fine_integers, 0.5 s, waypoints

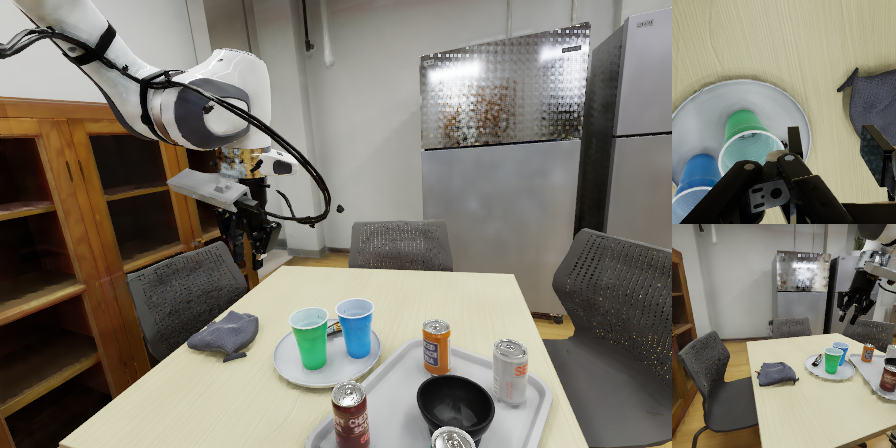R 488 13 305, 12 21 -97, 19 95 23, 42. Camera -12 -339 501, 92 32 -24, 30 -95 -10
48788,1284,30471,3152,30126,3444,4196

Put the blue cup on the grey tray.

64871,-12586,18319,5221,30883,376,4185
